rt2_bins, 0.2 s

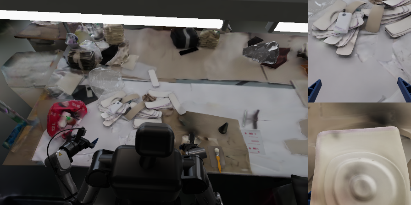R 287 -286 80, 53 -1 -85, -1 -100 0, 92. L 248 416 259, 77 -30 -57, -37 -93 -1, 101. Camera -192 -34 1362, 56 2 -83, 6 -100 1

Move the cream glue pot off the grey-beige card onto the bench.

0 128 128 139 128 128 128 127 128 128 128 128 128 128 0
